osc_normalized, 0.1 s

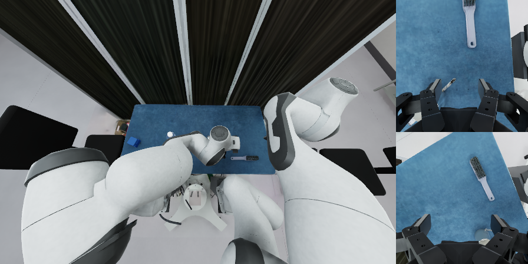R 319 -396 331, -1 1 -100, -89 46 1, 85. L 251 -192 160, 0 -26 -96, -100 5 -2, 53. Camera 99 -22 884, 35 0 -94, 2 -100 0

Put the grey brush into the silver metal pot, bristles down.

[0.000, 0.000, 0.000, 0.000, 0.000, 0.000, -1.00, -0.030, -0.142, -0.062, -0.031, 0.004, 0.015, -0.20]
